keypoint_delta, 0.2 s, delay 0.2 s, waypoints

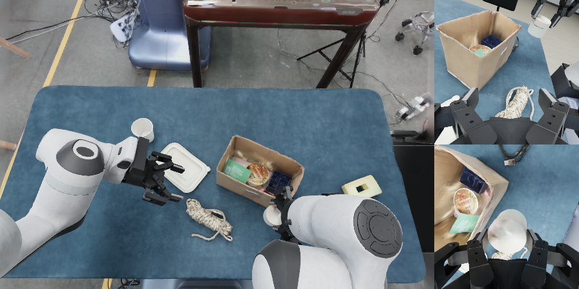R 160 648 77, -15 98 16, 9 18 -98, 51. L -93 676 164, 82 55 -13, 4 -28 -96, 80. Camera 870, 1 92 39, 100 -1 0

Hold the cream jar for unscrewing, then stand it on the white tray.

R458517514506508458497492536 L490516479512486507510480518
